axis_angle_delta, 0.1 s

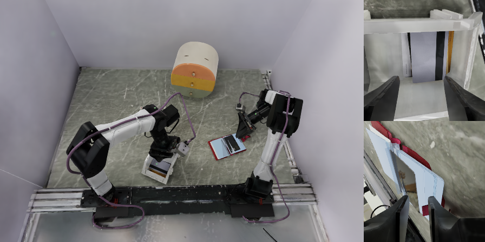R 285 -299 26, -26 75 -61, 18 -58 -79, 23. L 157 71 90, -34 -29 -89, -89 40 21, 47. Camera -175 35 938, 51 -5 -86, -3 -100 4

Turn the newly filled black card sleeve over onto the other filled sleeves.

right position: 0.2 -0.2 0.3; rotation: 0.27 -0.79 -0.55 1.0; gripper: 2.4
left position: 0.0 0.0 0.0; rotation: 0.78 -0.61 -0.14 0.1; gripper: 4.8
